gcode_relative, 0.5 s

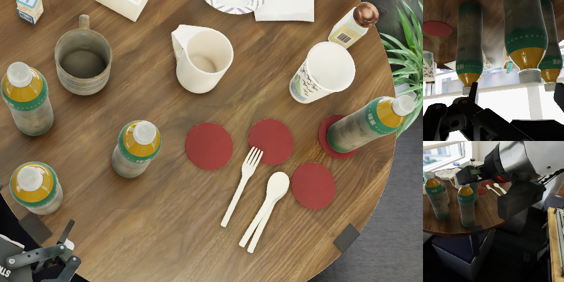R 513 257 220, 73 -37 -58, 48 87 5, 88. Camera 446 202 848, 22 -24 -95, -6 -97 24

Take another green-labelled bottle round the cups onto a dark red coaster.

G91 G1 X-9.5 Y17.7 Z-21.5 A-1.5 B1.1 C4.0 S88.8
